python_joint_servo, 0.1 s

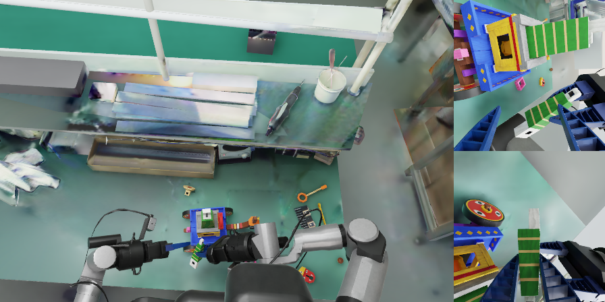R joints -72 -44 84 -122 129 -33 -22, 236 133 217, -2 72 -70, -60 55 58, 23. L joints 22 47 11 -115 108 68 95, 250 198 210, 29 -83 -48, -3 -50 86, 71. Camera 57 56 1356, 45 1 -89, 6 -100 2
right.servo_j([-1.261, -0.763, 1.465, -2.133, 2.243, -0.578, -0.386])
right.gripper.move(0.023)
left.servo_j([0.376, 0.828, 0.189, -2.002, 1.892, 1.189, 1.659])
left.gripper.move(0.071)

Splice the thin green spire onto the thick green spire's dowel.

right.servo_j([-1.520, -0.857, 1.554, -2.163, 2.012, -0.473, -0.728])
right.gripper.move(0.009)
left.servo_j([0.243, 0.906, 0.116, -1.933, 1.958, 1.210, 1.313])
